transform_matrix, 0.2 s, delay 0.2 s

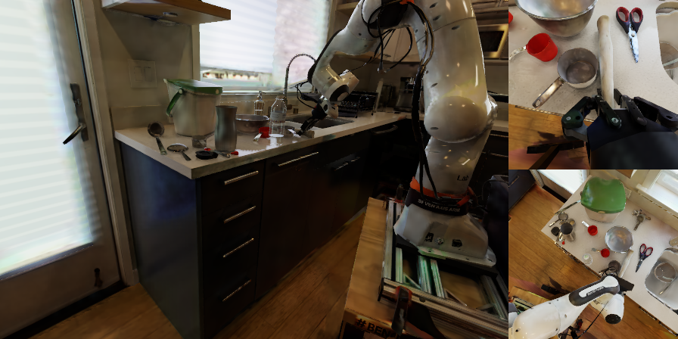R 520 -450 19, 59 -5 -81, -8 -100 0, 32. Camera 139 747 270, 44 -83 -35, -87 -49 6
matrix: 0.807 -0.078 0.586 0.520 -0.064 -0.997 -0.045 -0.450 0.587 -0.001 -0.809 0.019; gripper: 0.032

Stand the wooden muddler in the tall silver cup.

matrix: 0.828 -0.008 0.561 0.513 0.034 -0.997 -0.064 -0.470 0.560 0.072 -0.825 0.094; gripper: 0.000
